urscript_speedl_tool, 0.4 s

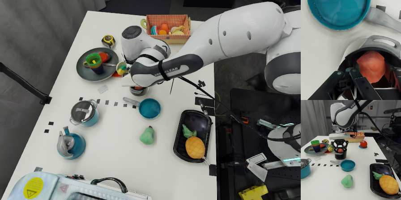R -58 751 449, 2 100 -1, -100 2 -2, 43. Camera 832, 0 90 44, 100 0 0

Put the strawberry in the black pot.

speedl(in_tool([0.001, 0.000, 0.007, 0.00, 0.00, 0.00]), a=5)
rq_move(220)
